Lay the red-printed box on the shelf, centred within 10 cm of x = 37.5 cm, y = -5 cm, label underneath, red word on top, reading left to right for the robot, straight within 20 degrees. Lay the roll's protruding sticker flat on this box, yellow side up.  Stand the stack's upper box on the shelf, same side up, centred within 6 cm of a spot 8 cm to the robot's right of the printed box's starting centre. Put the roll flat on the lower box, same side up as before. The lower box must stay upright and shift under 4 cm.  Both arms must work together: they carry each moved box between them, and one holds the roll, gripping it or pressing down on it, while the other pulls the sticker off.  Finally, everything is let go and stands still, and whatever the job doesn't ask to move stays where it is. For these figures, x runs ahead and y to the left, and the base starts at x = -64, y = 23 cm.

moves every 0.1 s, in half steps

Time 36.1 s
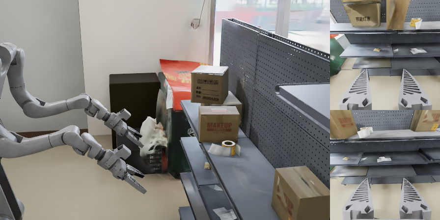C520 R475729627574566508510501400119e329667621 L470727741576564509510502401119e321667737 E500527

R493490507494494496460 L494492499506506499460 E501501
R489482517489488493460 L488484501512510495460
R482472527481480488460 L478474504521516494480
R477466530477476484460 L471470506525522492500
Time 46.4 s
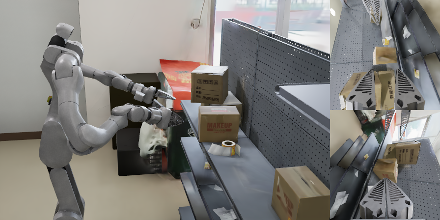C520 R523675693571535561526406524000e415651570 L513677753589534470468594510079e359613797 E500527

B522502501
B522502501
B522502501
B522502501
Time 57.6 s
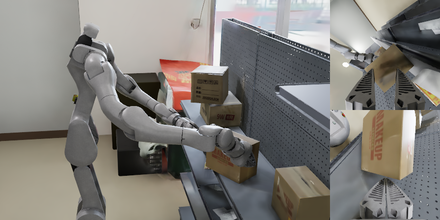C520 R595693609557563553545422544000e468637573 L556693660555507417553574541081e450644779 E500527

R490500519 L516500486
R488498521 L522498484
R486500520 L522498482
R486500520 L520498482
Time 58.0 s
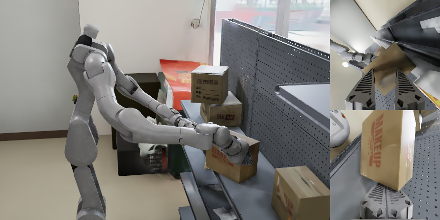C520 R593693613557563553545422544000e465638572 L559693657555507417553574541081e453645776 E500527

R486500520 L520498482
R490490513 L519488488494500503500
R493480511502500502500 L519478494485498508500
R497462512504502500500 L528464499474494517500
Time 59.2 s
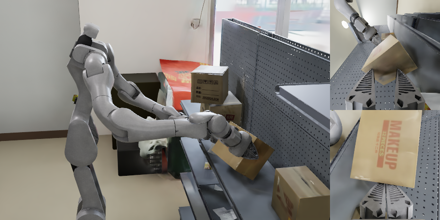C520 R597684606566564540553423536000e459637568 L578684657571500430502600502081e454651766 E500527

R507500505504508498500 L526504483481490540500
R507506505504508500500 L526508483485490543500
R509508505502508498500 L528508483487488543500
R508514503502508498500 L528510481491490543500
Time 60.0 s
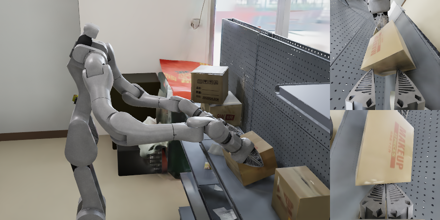C520 R602691600572563529557423527000e457641570 L591695654570541442443581489081e462651755 E500527

R508546503502508500500 L537528480505494543500
R504544504502506500500 L529524479506496533500
R504534504504504498500 L521514478503500523500
R503520488 L508500499501502510500
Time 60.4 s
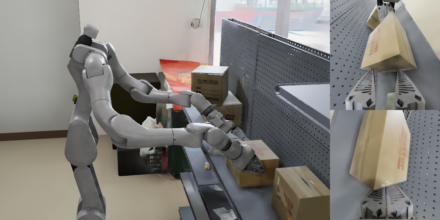C520 R603698598573563526558422524000e456643572 L596701653561558447427568490081e472644748 E500527

R501510472 L498492520
R494466469 L491458529
R487424470 L486430531
R478414479 L487414523
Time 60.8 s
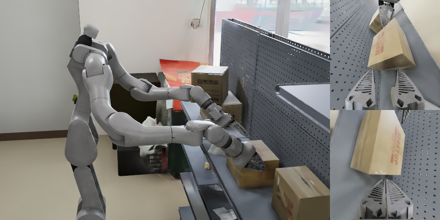C520 R602689593573562528558422523000e455640569 L593692657560558446427567491081e472643752 E500527

R474426483 L488416519
R479448490 L492438513
R487466494 L499454512
R492484497 L503474508
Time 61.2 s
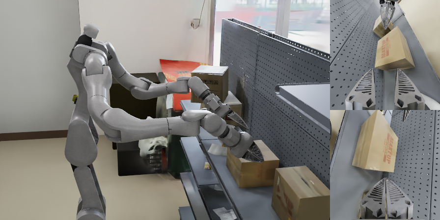C520 R599679592573562528558422524000e453636564 L591682659560558445426567491081e471642755 E500527

R498494498 L505486507
L505494505
L505494505
L505494505
L505494505
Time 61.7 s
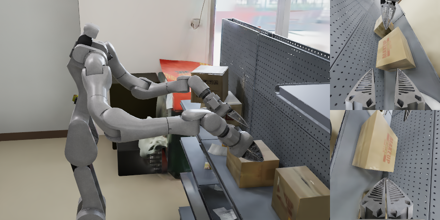C520 R599679591573563528558422524000e453635564 L591680659560558445427567491081e471642756 E500527

L504498504
hold
hold
hold
hold
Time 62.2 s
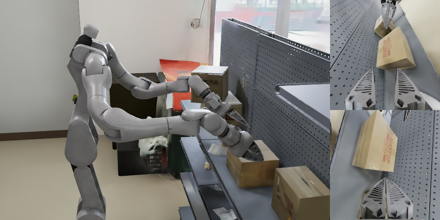C520 R599679591573563528558422523000e453635564 L592680660561558446427567491081e471642756 E500527

R498486504507502505540 L495502505496494504539
R495474509515504508540 L491506511489488505539
R499456512527506509528 L482516514485480508522
R496452518535508512505 L476524515481476512500
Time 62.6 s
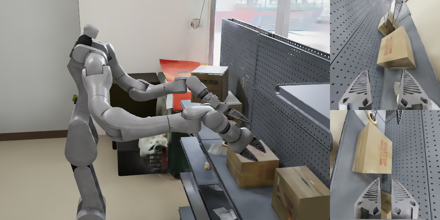C520 R597674594570563535564424510039e454635565 L591681663564556448426564478118e467646755 E500527

R490458533541510515500 L472526519478472516500
R483468546544510517500 L469530523476470517500
R473486563548510520500 L467530524474468517500
R469496573550512522500 L465532526472466517500
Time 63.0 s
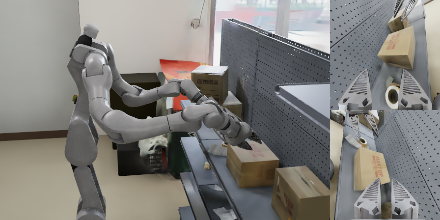C520 R593668604565558549573434482039e455638567 L587685670570555454428550452118e458655751 E500527

R463510580552512524500 L461534524470464519500
R462510582552510522500 L461534522470464519500
R460510582552510522500 L461534522470466519500
R462508582552510524500 L461532522470466519500
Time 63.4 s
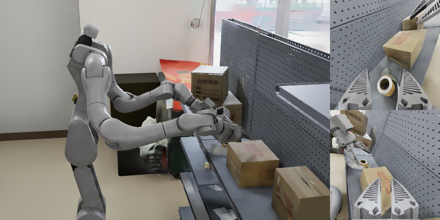C520 R585668621561547564579458456039e451647573 L582690677574555462440530426118e447662743 E500527

R462508582552512522500 L461532522470466519500
R464506580552512522500 L463530520470466519500
R465508572546510521500 L466528518474470517500
R473502561540510517500 L470524513476474515500
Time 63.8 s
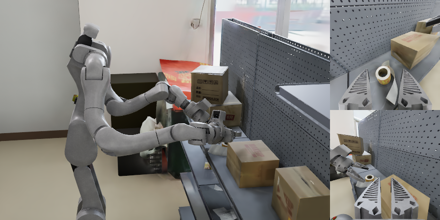C520 R579669636560532573579487440039e445655580 L577695684576557469457509410118e438666733 E500527

R481500544529506511500 L477516507482480512500
R486504531519504508500 L484510500487486507500
R496500514510504503500 L490504499494494503500
L495502495e496502502
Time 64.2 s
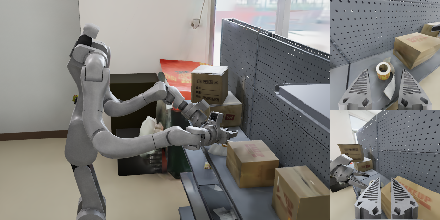C520 R576669641561526575578498438039e442659585 L574697685576559472464501407118e435667728 E500527

L497500494
hold
L498498496
L498498496
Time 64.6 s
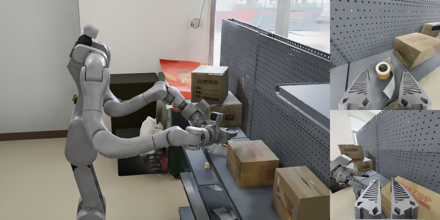C520 R576669641561526575578498437039e442659585 L574697685576559471464501407118e435667728 E500527

L498498496
hold
hold
hold
L513526495
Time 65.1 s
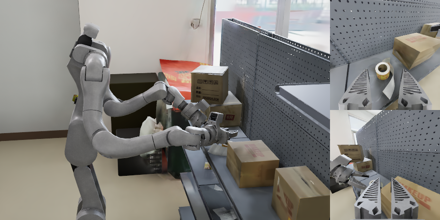C520 R576669641561526575578498437039e442659585 L575698685576558471464501407118e435667728 E500527

L527552491
L533554492
L535542492
L533528496e526494523
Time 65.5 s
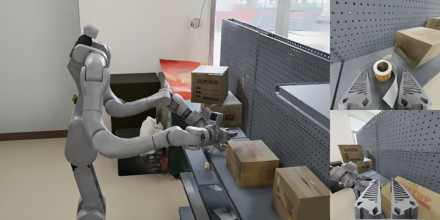C520 R576669641561526575578498437039e442659585 L580708683575559471464500407118e437666727 E500527

L530520499e525494529
L525514511
L517508506
L510502503
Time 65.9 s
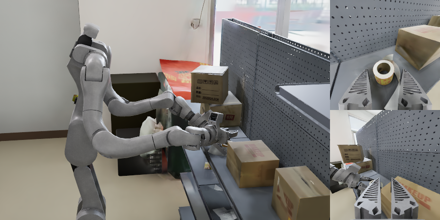C520 R576669641561526575578498437039e442659585 L584711683575559471464501407118e440666731 E500527

L506498503
L504498500
L504498500
L504498500e503500510
L504496500e503500510
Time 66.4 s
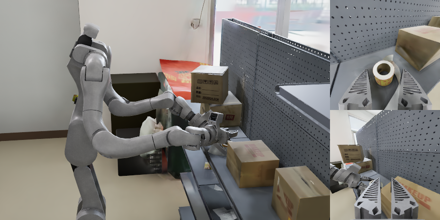C520 R576669641561526575578498437039e442659585 L584711683576558471464500407118e440665731 E500527

L502500504
hold
hold
L500500500500500500494
L500500500500500500494
